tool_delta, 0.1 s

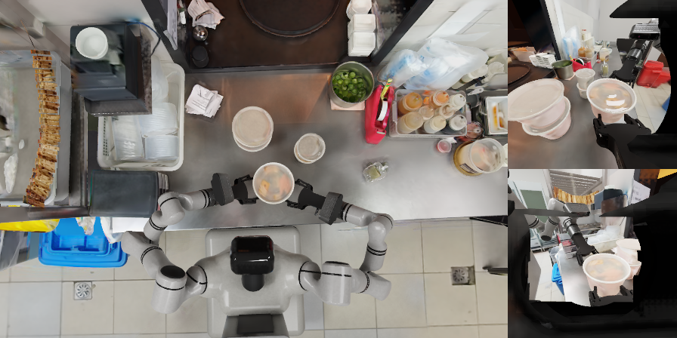R 137 1396 57, -79 51 33, 39 2 92, 62. L 8 1394 67, 76 62 18, 24 -1 -97, 62. Camera 1537, 1 100 10, 100 -1 0

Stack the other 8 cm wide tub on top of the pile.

R553509482503501496500 L544492467501501501500
